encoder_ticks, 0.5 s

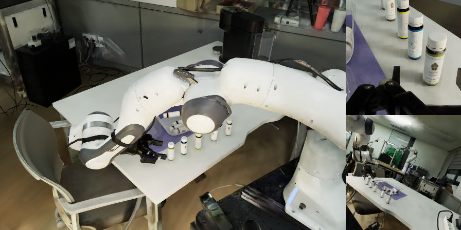R joints 49 77 -12 -55 -19 72 -27, 464 227 43, -29 -88 -38, -94 33 -5, 69. Camera -307 679 836, 69 -44 -58, -54 -84 0
2603,2927,1906,1418,1828,2866,1745,69

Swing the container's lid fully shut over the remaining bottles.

2677,2650,1868,1044,1779,3168,1946,70
